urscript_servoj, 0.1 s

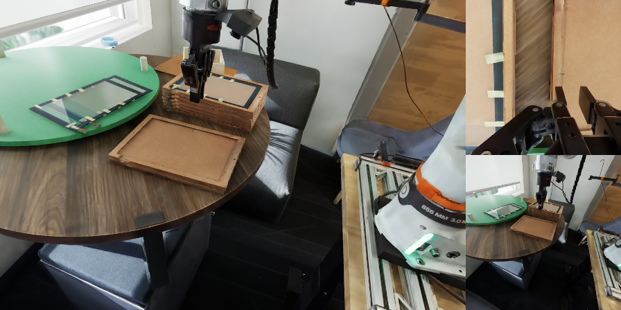R joints -5 2 4 -127 7 130 -12, 530 11 109, -1 9 -100, -11 99 9, 22. Camera 295 485 391, 21 -74 -65, -93 -36 12
servoj([-0.0873, 0.0354, 0.0720, -2.2253, 0.1136, 2.2699, -0.2069])
rq_move(192)

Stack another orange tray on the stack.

servoj([-0.0870, 0.0588, 0.0722, -2.2398, 0.1139, 2.3041, -0.2100])
rq_move(191)
